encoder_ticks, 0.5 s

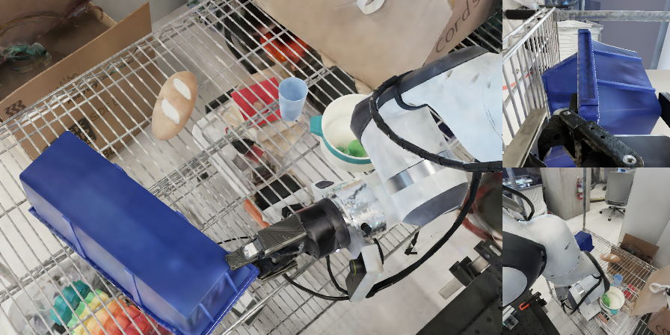R joints -5 54 -2 -111 94 90 -77, 548 208 107, 18 98 0, -2 0 100, 78. Camera 337 332 855, 38 -28 -88, -60 -80 0
1993,2667,2029,782,3121,3076,1172,78

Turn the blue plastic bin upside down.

1991,2700,2031,813,3128,3071,1169,88
